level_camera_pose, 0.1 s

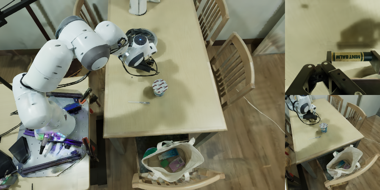R 14 1080 784, 7 97 23, -95 0 32, 66. Camera 1111, 0 89 45, 100 0 0
R504770446507597523405500532066

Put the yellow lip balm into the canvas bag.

R501749440507598520407499537026
